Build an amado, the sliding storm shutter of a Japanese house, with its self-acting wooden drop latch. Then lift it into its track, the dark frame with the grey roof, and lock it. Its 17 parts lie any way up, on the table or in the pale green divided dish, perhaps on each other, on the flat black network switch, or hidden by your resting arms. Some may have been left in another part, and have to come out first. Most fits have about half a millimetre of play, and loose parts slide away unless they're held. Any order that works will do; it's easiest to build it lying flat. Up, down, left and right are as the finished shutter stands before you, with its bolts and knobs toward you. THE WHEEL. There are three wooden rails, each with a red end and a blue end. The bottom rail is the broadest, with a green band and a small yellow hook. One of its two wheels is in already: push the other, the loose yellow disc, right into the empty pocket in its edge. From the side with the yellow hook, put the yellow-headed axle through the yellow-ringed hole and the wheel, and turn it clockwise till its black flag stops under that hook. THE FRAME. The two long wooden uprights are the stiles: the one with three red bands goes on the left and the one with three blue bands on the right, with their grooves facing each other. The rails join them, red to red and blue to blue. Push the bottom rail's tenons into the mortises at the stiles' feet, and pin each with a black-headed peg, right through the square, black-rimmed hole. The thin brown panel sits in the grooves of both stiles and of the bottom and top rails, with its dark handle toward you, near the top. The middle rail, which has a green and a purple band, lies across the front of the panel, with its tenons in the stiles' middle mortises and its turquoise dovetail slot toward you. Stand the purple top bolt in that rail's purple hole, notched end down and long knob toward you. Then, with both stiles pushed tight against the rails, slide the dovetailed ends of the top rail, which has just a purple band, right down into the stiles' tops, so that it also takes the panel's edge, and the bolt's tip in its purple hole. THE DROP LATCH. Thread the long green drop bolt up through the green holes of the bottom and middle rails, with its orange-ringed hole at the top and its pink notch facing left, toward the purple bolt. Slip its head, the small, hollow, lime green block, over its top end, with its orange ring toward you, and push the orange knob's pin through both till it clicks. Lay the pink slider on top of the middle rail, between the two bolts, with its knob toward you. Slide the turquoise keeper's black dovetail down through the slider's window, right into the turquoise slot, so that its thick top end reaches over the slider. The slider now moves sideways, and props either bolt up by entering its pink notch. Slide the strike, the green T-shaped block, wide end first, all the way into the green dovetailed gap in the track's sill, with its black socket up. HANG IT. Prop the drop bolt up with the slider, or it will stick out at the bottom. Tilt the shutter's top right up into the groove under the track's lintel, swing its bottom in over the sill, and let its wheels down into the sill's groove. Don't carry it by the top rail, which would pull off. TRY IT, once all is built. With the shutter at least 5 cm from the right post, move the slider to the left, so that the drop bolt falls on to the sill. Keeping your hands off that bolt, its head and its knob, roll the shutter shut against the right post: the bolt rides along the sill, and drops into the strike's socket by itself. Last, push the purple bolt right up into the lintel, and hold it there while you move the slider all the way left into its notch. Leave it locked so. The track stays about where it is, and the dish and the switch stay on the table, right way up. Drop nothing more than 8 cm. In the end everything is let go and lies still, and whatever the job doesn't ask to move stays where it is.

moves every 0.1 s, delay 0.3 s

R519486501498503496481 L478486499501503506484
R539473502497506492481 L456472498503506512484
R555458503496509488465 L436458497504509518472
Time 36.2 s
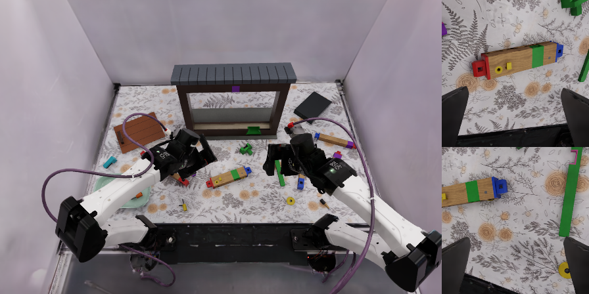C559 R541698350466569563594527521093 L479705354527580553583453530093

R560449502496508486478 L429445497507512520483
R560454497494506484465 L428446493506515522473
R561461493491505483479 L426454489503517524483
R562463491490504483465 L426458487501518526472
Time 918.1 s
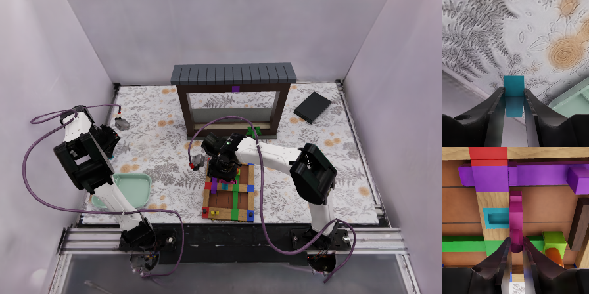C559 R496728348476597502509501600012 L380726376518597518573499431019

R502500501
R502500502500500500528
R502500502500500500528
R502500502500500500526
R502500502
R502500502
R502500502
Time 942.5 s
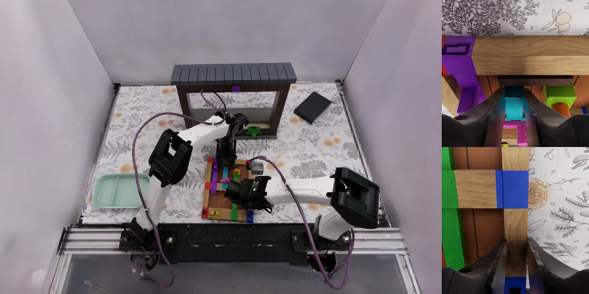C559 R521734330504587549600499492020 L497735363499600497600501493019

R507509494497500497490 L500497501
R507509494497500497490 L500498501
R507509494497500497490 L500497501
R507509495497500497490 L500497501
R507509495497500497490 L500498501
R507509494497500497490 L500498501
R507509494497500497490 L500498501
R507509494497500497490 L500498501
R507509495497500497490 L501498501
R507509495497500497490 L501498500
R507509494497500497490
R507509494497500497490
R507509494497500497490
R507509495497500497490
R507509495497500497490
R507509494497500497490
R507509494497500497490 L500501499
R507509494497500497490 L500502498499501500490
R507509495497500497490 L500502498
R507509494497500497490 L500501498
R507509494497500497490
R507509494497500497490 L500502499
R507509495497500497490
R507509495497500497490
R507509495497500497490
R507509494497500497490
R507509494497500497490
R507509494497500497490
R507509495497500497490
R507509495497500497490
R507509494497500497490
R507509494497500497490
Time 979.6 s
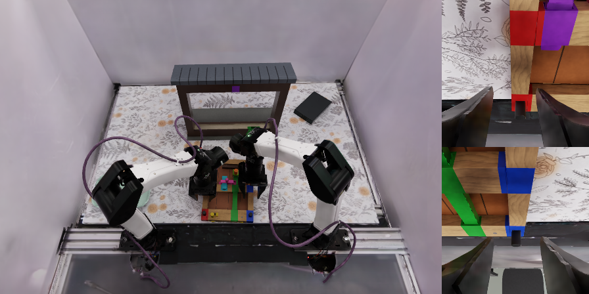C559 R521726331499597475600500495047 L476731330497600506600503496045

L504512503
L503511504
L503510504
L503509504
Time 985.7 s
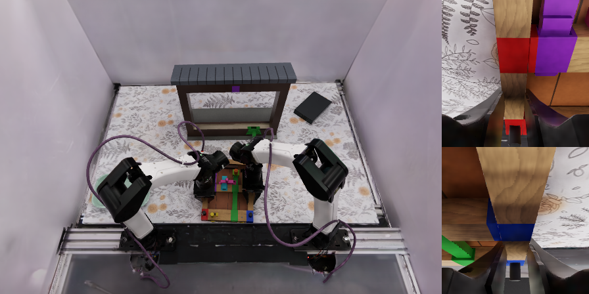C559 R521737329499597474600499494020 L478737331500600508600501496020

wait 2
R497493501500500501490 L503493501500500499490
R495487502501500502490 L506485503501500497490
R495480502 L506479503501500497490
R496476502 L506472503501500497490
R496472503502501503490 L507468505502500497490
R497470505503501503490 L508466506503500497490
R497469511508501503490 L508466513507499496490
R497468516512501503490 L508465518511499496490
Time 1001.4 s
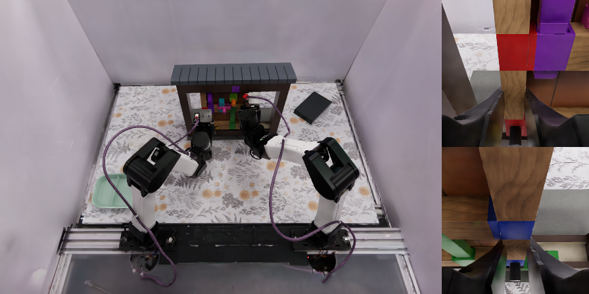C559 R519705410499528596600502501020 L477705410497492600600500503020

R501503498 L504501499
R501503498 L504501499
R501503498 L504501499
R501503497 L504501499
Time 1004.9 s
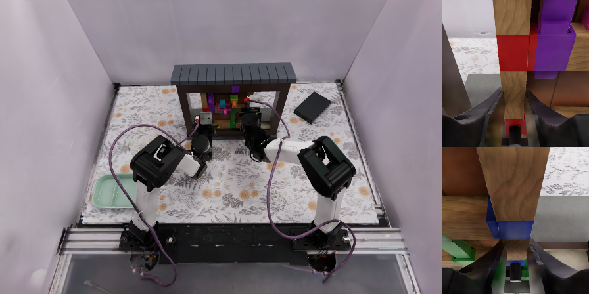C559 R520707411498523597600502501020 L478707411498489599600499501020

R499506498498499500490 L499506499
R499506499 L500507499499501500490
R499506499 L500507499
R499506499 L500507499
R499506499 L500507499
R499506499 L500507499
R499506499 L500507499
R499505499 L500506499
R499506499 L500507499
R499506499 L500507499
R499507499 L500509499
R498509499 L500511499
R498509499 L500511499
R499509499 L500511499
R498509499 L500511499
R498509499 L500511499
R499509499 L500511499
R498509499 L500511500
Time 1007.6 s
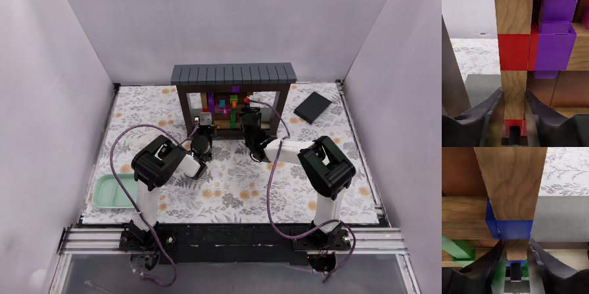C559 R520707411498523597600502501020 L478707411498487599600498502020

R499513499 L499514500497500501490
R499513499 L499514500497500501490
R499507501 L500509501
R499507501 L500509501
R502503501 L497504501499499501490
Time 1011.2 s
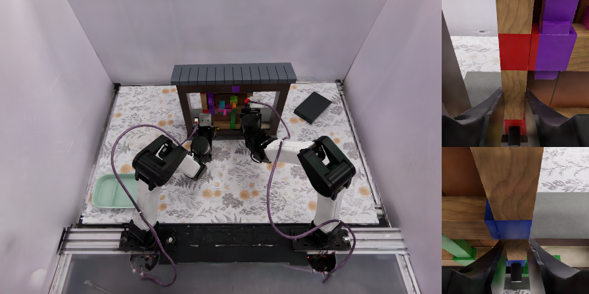C559 R519708411496524597600505503030 L477708410498488599600495501020

R503498501501501496500 L499495502501499504500
R502498500501500497500 L499494503501499505500
R503498501501501497500 L499494503501499505500
R503498501 L499494503501499506500
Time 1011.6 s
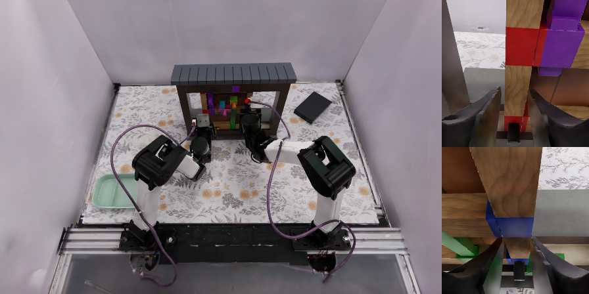C559 R519709410496525597600505503027 L477709410498489599600492501029

R502498501 L499494503501499505500
R502498501 L499494503501499504500
R502498501 L500494503501499503500
R501498501 L500494503
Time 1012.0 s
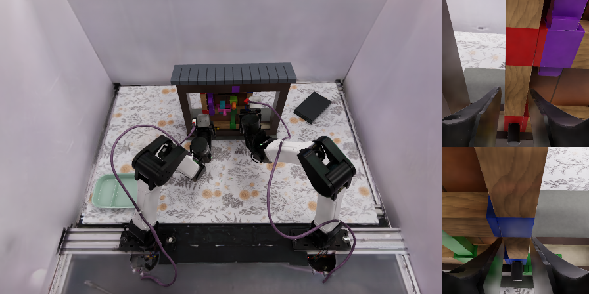C559 R520709410496525597600503503027 L477709410498489599600493501029

L500495502
L500492497
L500490491
L500491491
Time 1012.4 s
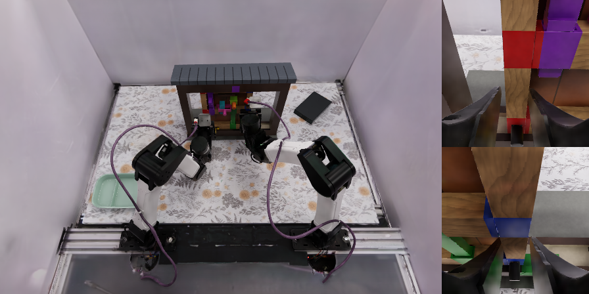C559 R520709411497525597600502502027 L477709410498488599600497502029

L499494488
L499502487
L500506485
L500504485
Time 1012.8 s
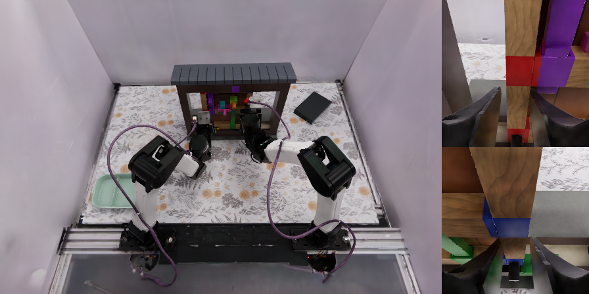C559 R520709411498525597600502502027 L476703410497485599600496502029

L500504486
L500504486
L500504486
L500507488
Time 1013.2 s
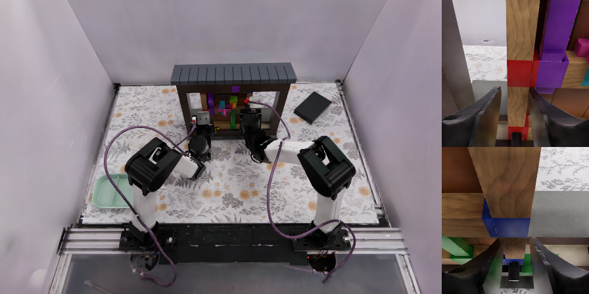C559 R520709411498525597600502502027 L476701408497485599600496502029

L500510491
L499513493497500501500
L499515493496500501500
L500514493497500501500
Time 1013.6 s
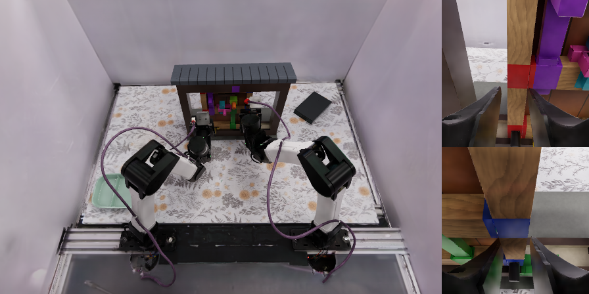C559 R520709411497524597600502502027 L477698406497484599600495502029

L500514493497500501500
L500512495
L501508497
L500505499
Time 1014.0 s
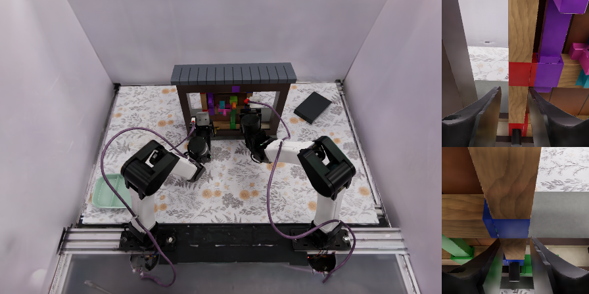C559 R520708411497524597600502502027 L476699405497485599600496503029

L501503500
L501503500
L501503500
L501502500
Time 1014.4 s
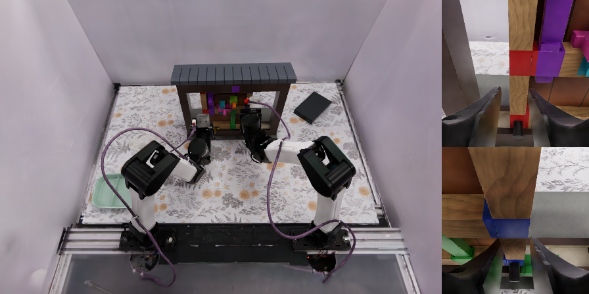C559 R520708411497524597600502502027 L476701404497487599600497503029

hold
hold
hold
hold
R499500500500500500473
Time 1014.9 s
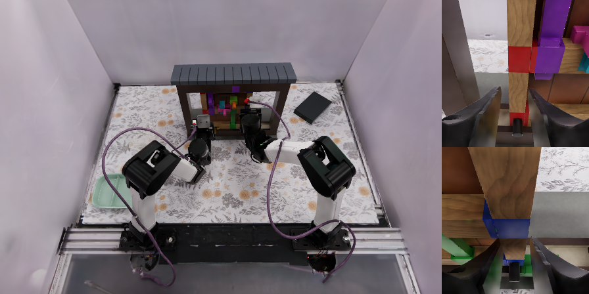C559 R520708411497524597600502502027 L476702404497487599600497503029

R499500500500500500473
R500500500500500500480
R500500500500500500481
R500500500500500500481
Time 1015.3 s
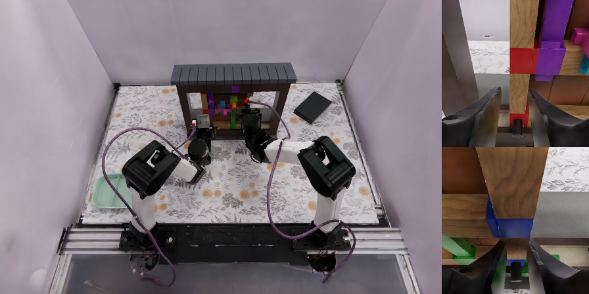C559 R520708411497524597600502502020 L476702404497487599600496503029

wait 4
L498493483496504491500
L497485465492508482500
L504472456487512469506
L514455457485514459506
L532458477481514455508
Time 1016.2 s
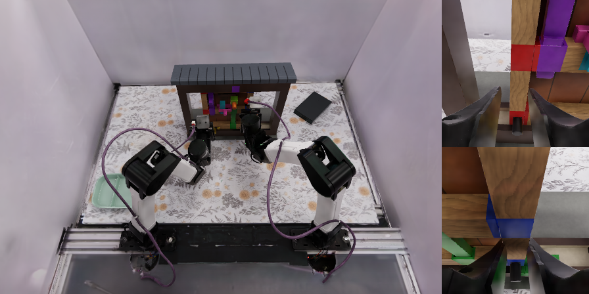C559 R520708411498524597600502502020 L476703402497489599600494502029

L543479492474514458500
L554493513471512465500
L557498521471510469500
L540505515477507480500
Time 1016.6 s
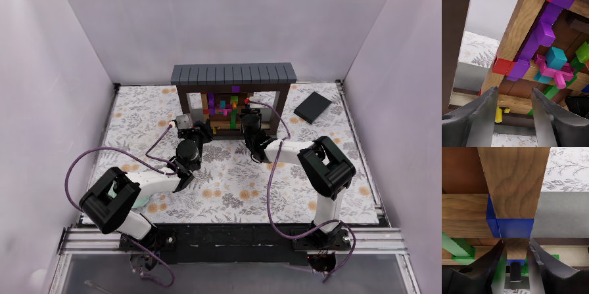C559 R520708411498524597600502502020 L478685390506494600589455492037

L523511505484505489500
L508512497490503496500
L504505497494502498500
L503499498497502499500
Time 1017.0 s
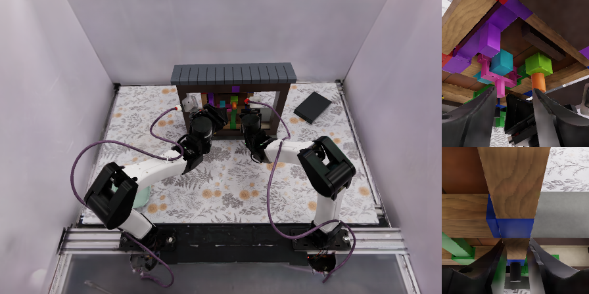C559 R520708411498524597600502502020 L493681397514512598571430498038

L503497499
L502494500
L502492501
L501491502
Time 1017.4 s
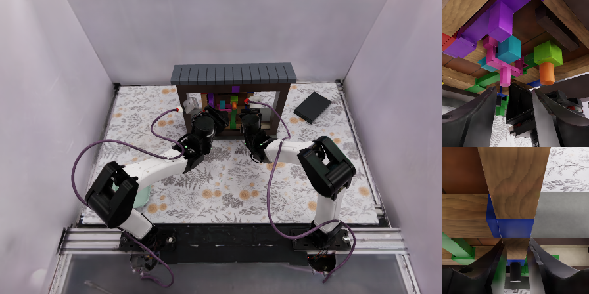C559 R520708411498524597600502502020 L494685396516518597570428502038

L500493501
L499496501
L498497500
L498497500
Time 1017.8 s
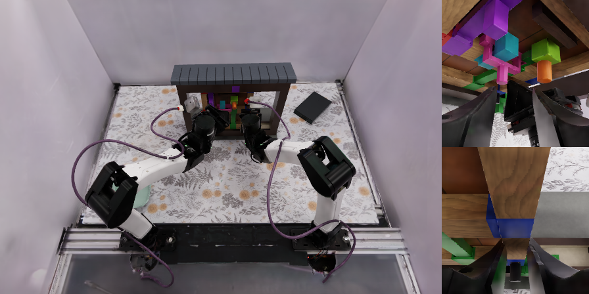C559 R520708411498524597600502502020 L494684396517519597569428502038

L499497500
L499497500
L499497500
L499497500
L499497500
L499497500
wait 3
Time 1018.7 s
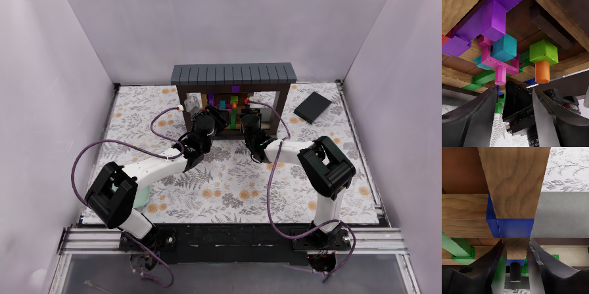C559 R520708411498524597600502502020 L494684396518519597569428501038

hold
L500503504
L500505507
L501507509501499500500
L501508511
L501511513
L500512513
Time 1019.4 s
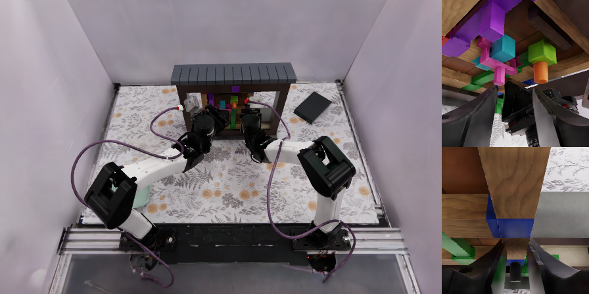C559 R520708411498524597600502502020 L494683396518518597569428501038

L500509513
L500507510
L501505508
L501505506
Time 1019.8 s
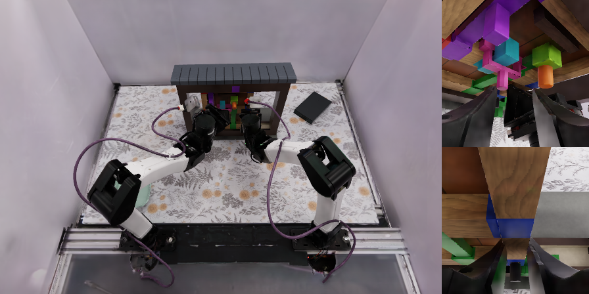C559 R520708411498524597600502502020 L495685398517518597569428501038

L501505505
L501506505
L501506505
L500506505
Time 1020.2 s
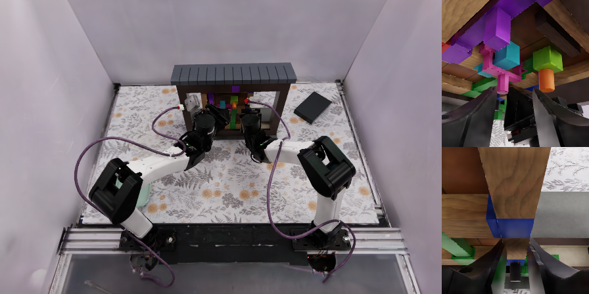C559 R520708411498524597600502502020 L494685399517517597569427501038

L500504503
hold
hold
hold
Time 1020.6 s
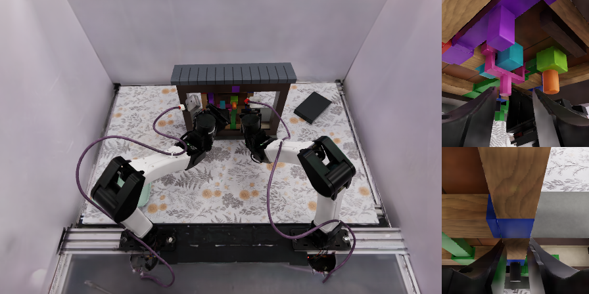C559 R520708411498524597600502502020 L495687400517518597569428501038

hold
hold
L500502502
L501504504
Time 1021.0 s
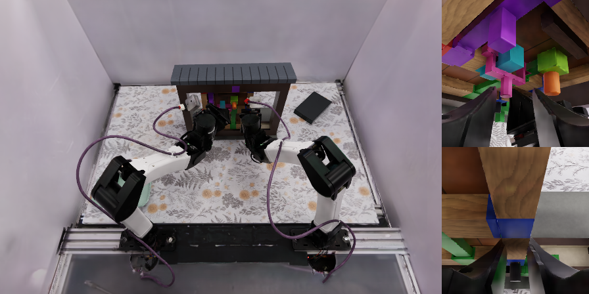C559 R520708411498524597600502502020 L495687400517517597569428501038

L501507506
L500509507
L500507505
L500505505
L500504505
L500504505
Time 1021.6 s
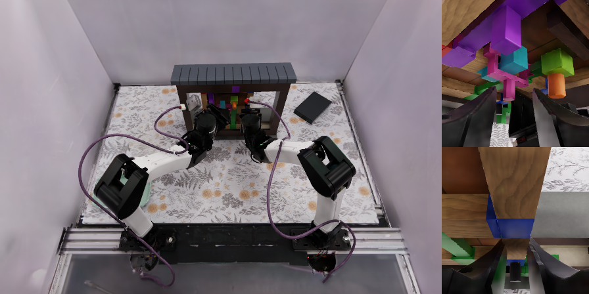C559 R520708411498524597600502502020 L495689402517518597569428501038

L499504504
L499502502
hold
hold
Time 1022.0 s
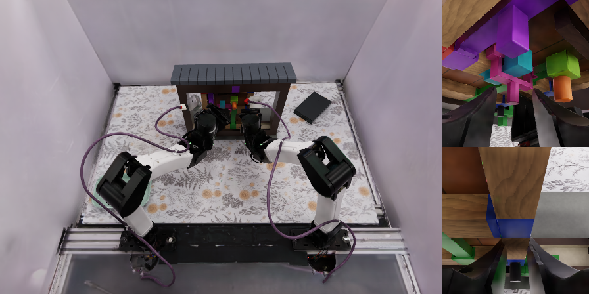C559 R520708411498524597600502502020 L495690403517518597569428501038

hold
hold
hold
hold
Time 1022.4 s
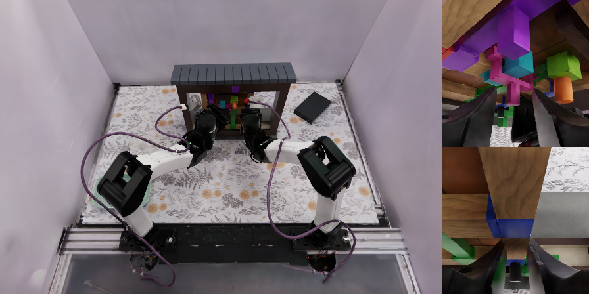C559 R520708411498524597600502502020 L495690403517517597569428501038

hold
L500501500
L500500500
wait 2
L500500500500499500462
L500500500500499500462
L500500500500499500475
L500501499500500500490
L501501499500500500490
L501501499500500500490
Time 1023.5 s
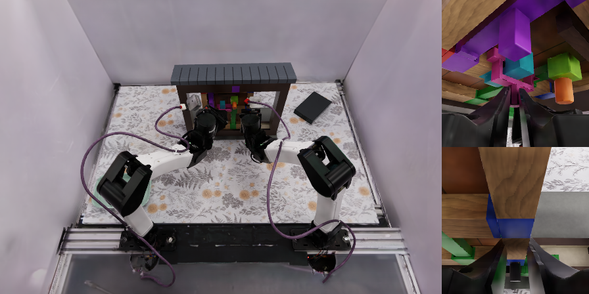C559 R520708411498524597600502502020 L495690403517517597569427501011

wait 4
L498500500
L496499501
L494499501
L493498500
L491498501500499500490
L490497501
L488497501
L487496501501498501490
L487496501
L487496500
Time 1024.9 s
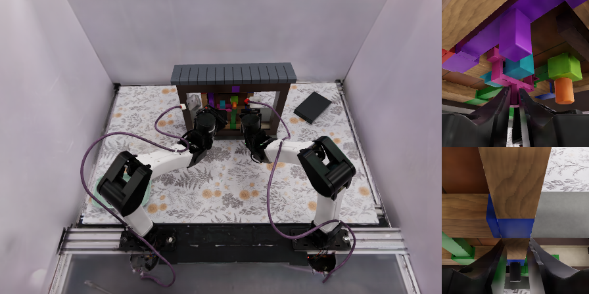C559 R520708411498524597600502502020 L495690403517517597569427501011

L487496500
L487496500
L487496500
L487496500
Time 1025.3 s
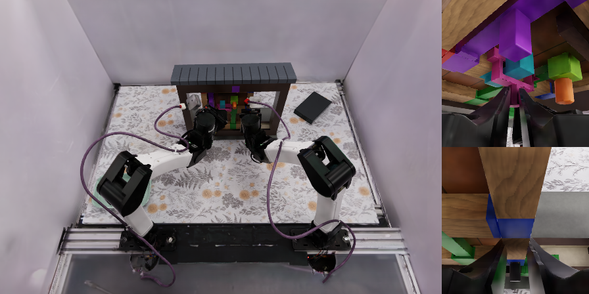C559 R520708411498524597600502502020 L495690404518517597569428500011

L488497500
L491497500
L495497500
L498498500
L499498500
L498498501
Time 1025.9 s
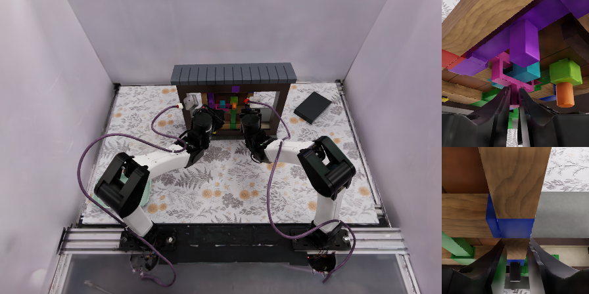C559 R520708411498524597600502502020 L492689404517517597570428501011

L499499501
L499498501
L499498500
L499498500
L499499500
L499499500
L499499501
L499498501
L499499500
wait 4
L500498500
L501498500500501499490
L501498500500501499514
L501498500500501500510
L501498500500501500509
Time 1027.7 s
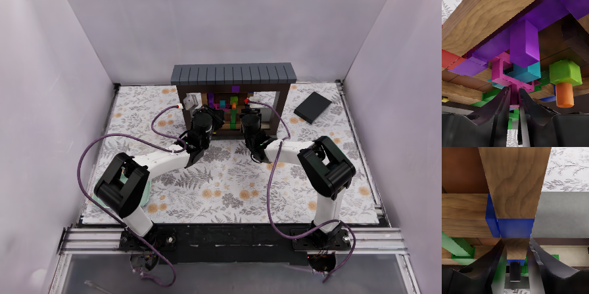C559 R520708411497524597600502502020 L492689403516517597570428501011

L508502498500504500500
L513506497499507500500
L515508497498508500500
L513504493498508500500
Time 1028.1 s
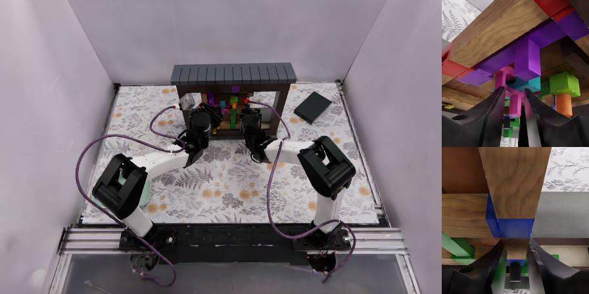C559 R520708411497524597600502502020 L489687404510515598569428504021

L511500489498507501500
L507491482498505501500
L503482476498504501500
L503484478498503501500
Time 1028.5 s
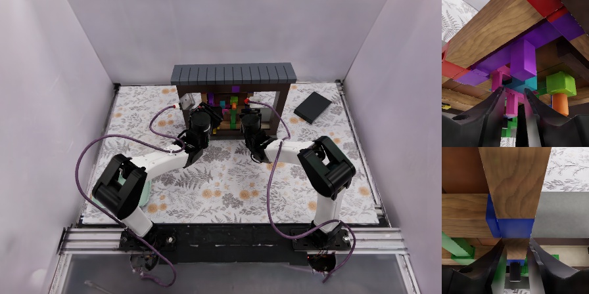C559 R520708411497524597600502502020 L489686404512514598569427502021

L503494484497503502500
L502508492496502503500
L502517496494501504500
L503515496495501503500
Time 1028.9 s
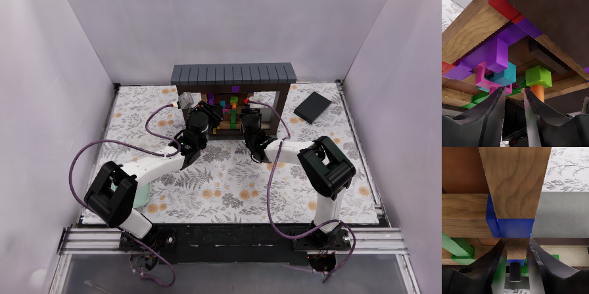C559 R520708411497524597600502502020 L490678399515511598567426498021

L503514497496501503500
L503511497496501502500
L503509498497501502500
L502507499
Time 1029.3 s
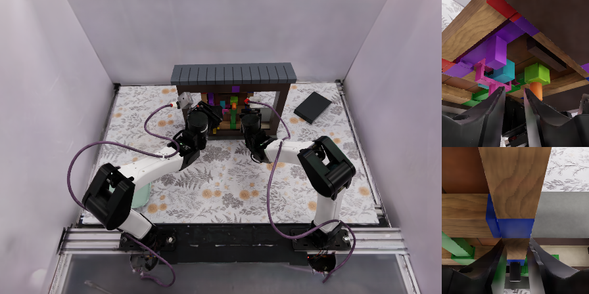C559 R520708411497524597600502502020 L490679399515513598568427499021

L502504500
L501502500
hold
hold
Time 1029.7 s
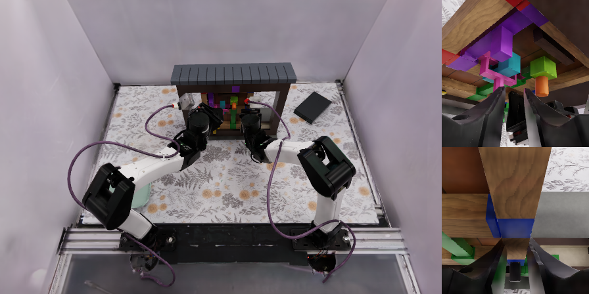C559 R520708411497524597600502502020 L490682398515516597569428501021

L501498500
L500498500
L500498500
L500498500
L500498500
L500498500
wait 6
R500501499 L490506492502499505500
R500502498500500499490 L481514483502499512500
R500502499500500499514 L471524476503498520500
R501502499500500499509 L465526473505498526500
R501502499500500499509 L466527483507497532515
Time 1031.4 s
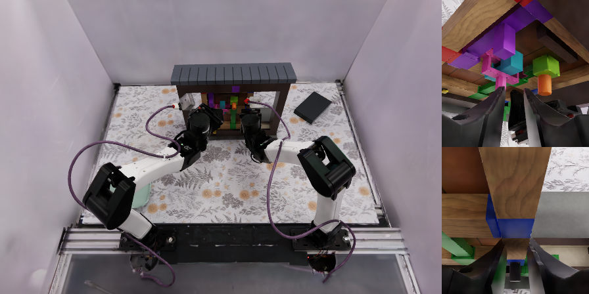C559 R520708411497524597600502502020 L490684397515518597571429502021

R502503499 L467533492507496538515
R502504499 L477535509506496540516
R502505498498500497500 L485537520505496541505
R502505498498500497500 L494536531504496538500
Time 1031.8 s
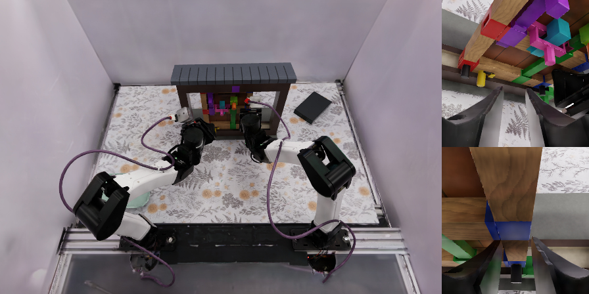C559 R520708411497523597600503502030 L481694389511520597585448501030

R502505498 L498529537504497535500
R502500494 L500506531506497523500
R502494490 L500487522508498512500
R505485482498500497500 L497480512508498504500
